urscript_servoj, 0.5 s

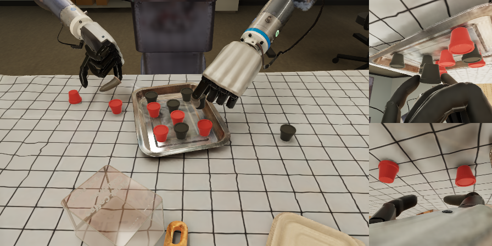R joints 33 -87 -10 -92 -89 63 -94, 342 -173 57, 62 -23 -75, 33 94 -2, 38, tips 0 94 120, -10 128 143, -23 81 103, -33 82 79, -50 83 72. L joints -50 -88 -11 -81 72 35 1, 396 67 62, -32 -73 -61, 92 -40 -1, 29, tips 15 93 117, 37 118 140, 35 78 87, 45 82 71, 57 85 57. Camera 863 31 362, -79 1 -62, 0 100 1
servoj([0.5822, -1.5247, -0.1660, -1.6110, -1.5521, 1.1082, -1.6346]) # right
rq_move(165) # right
set_thumb([0.000, 0.094, 0.120]) # right
set_index([-0.010, 0.128, 0.143]) # right
set_middle([-0.023, 0.081, 0.103]) # right
set_ring([-0.033, 0.082, 0.079]) # right
set_little([-0.050, 0.083, 0.072]) # right
servoj([-0.8770, -1.5291, -0.1917, -1.4105, 1.2541, 0.6107, 0.0234]) # left
rq_move(183) # left
set_thumb([0.015, 0.093, 0.117]) # left
set_index([0.037, 0.118, 0.140]) # left
set_middle([0.035, 0.078, 0.087]) # left
set_ring([0.045, 0.082, 0.071]) # left
set_little([0.057, 0.085, 0.057]) # left

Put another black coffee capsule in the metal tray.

servoj([0.3822, -1.5601, -0.2137, -1.5191, -1.6180, 1.2632, -1.6609]) # right
rq_move(147) # right
set_index([-0.010, 0.127, 0.143]) # right
servoj([-0.8838, -1.5430, -0.1988, -1.3919, 1.2746, 0.6038, 0.0049]) # left
rq_move(230) # left
set_thumb([0.016, 0.093, 0.117]) # left
